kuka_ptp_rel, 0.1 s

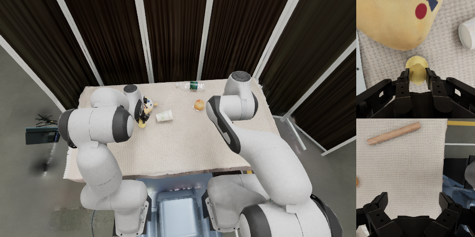R joints 0 -40 1 -152 -1 112 45, 331 -250 305, -1 -2 -100, -100 -2 1, 85. L joints -1 14 -2 -138 1 152 -39, 493 216 66, -1 0 -100, -18 -98 0, 26. Camera -138 12 1137, 51 -3 -86, -5 -100 1

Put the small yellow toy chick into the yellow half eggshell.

L: PTP_REL {A1 -0.08, A2 0.50, A3 0.06, A4 0.03, A5 0.03, A6 0.47, A7 -0.03}
L: GRIP(0.4)
